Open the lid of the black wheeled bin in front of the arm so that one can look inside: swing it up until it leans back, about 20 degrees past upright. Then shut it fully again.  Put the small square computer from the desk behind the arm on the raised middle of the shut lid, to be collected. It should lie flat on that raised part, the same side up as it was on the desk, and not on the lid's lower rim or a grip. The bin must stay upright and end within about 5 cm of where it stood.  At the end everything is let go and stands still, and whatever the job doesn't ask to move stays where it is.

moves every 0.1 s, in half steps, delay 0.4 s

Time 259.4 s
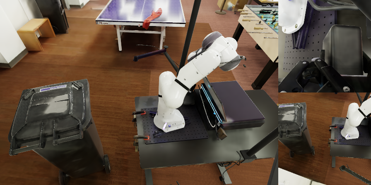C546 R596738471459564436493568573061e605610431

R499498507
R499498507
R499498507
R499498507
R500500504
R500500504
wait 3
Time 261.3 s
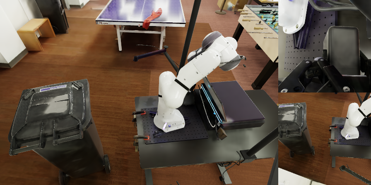C546 R596738471459565435493568573054e605609431

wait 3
R499498498
R497494499
R498484501498502496490
R499474503496504493490
R499462507491508482490
R500450513486510473490
R502436521482512464490
R504428529479512459460
R506418533476512456460
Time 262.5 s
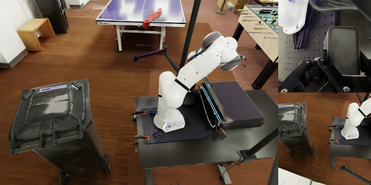C546 R596737471459564435494569572054e605609432

R506414535474512457460
R505424527482508469490
R504438516487504480490
R502452504492502488490
R500458496493502495490
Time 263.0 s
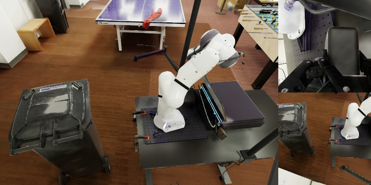C546 R597733475465565433514575565052e602607434

R500462496494502496490
R498462496494502496490
R499466498496502496490
R501472502
R503482501
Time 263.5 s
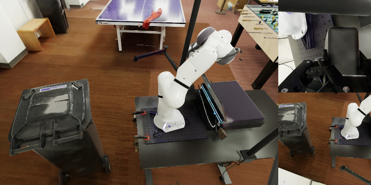C546 R597729478470565431522576562052e599605437

R502494499
R501502497
R500508496
R500510496
R498508496
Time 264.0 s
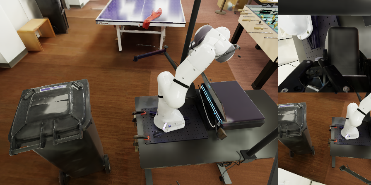C546 R597724478471565430525576560052e596602438

R497508499
R496508500
R496506502
R496506502
R499504503
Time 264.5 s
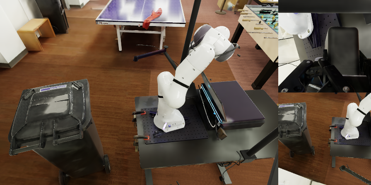C546 R598723477471564429525577559052e595602438

hold
hold
R502500504
R504500503
hold
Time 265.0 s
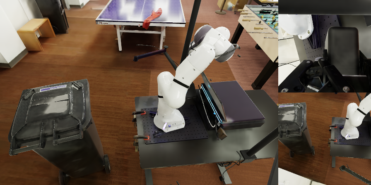C546 R597724477470564429524577559052e595602438

hold
hold
hold
hold
hold
R504474529509496495490
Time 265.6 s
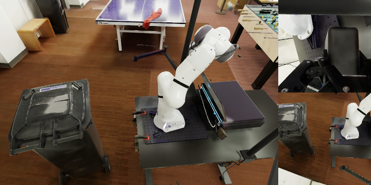C546 R597724477470564429524577559052e596602438

R507446557518496491490
R505434580520492490490
R503428590518488491490
R497432591514486493490
R500442592515488495490
R504450592515490495490
R513454592517494494490
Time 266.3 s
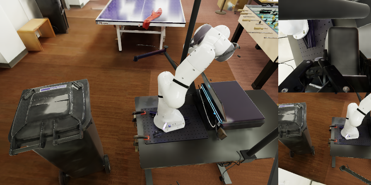C546 R597721483472569433524572564052e594601437

R526462595520496495490
R535468596523496493490
R542476600526496494490
R550486603529492492490
R556494602531490491490
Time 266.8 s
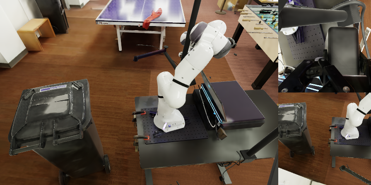C546 R598712502482579441522562575052e590599440

R558500601531488491490
R561504599532486493490
R566508599533484494490
R560508588529484496490
R567506587532480497490
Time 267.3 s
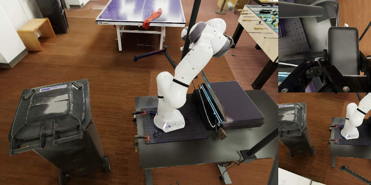C546 R605709517488588454522547585052e590599442

R575504585536476495490
R562500569529480496490
R565492566530478498490
R565484566533472499490
R568468568538466499490
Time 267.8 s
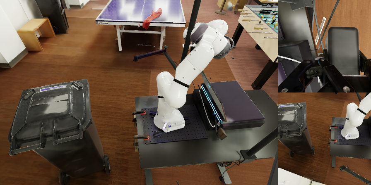C546 R613710530494595468514532594052e592601442

R571456565540464500490
R567436556538462501490
R560420548538460503490
R549398538536458504490
R540380534535458507490
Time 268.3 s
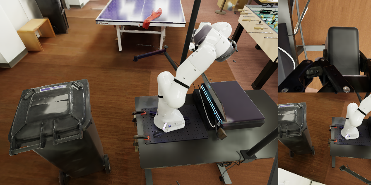C546 R625709540499599488496512599052e596603439

R528362524533458508490
R522348516531458509490
R514340502527460509490
R509334491522460509490
R504334482520462508490
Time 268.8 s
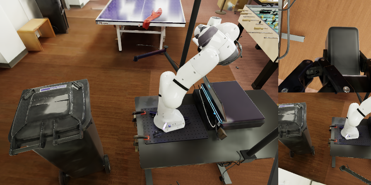C546 R634695544497600505470494595052e598601429

R503332479517464507490
R498334474514468506490
R497334472513470504490
R494336467513472504490
R493336463513472504490
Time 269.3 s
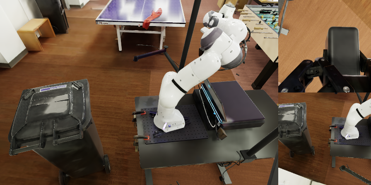C546 R635672541488598515449481584052e597598420

R492336457511474504490
R493338454511476504490
R490340449510478502490
R490340445510478502490
R486344437509480500490
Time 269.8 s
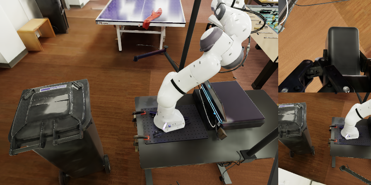C546 R632646532481597515433476570052e594595414

R486348433508480498490
R483354428509482495490
R483358421508484494490
R481366413506486490490
R479374405505488488490
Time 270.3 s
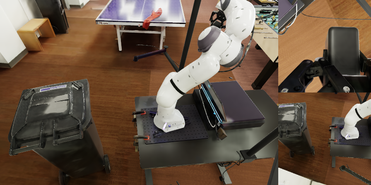C546 R628620518478597510421476557052e590592412

R478384399504490487490
R478392395503492485490
R482408404503494483490
R489422412504496482490
R494434422504496482490
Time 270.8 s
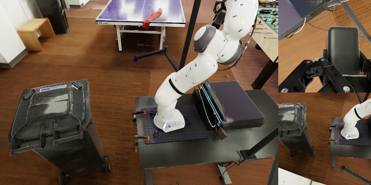C546 R622601502480598506415480548052e585589410

R492442426505496484490
R490448427505496484490
R487452426506494486490
R482458424508492485490
R480462425508492485490
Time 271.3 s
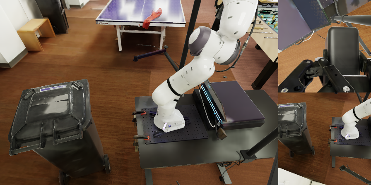C546 R614586480488599499410490542052e577586402

R476464427508490485490
R471466430508488485490
R467468434508486485490
R463470436508484485490
R458472443509482487490
